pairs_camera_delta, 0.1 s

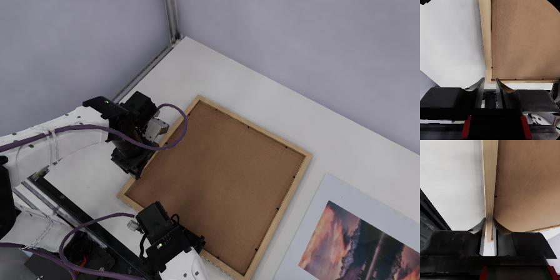R -39 274 684, 2 25 97, 53 -82 20, 17. L -210 85 739, 3 43 90, 84 48 -25, 31. Camera 756, 0 -45 -89

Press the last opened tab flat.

R: position x=+4 y=+19 z=+9 rotation rx=-3.4 ry=+0.3 rz=-0.3 grip=-4 | L: position x=+0 y=+0 z=+0 rotation rx=-0.1 ry=-0.1 rz=+0.1 grip=+2
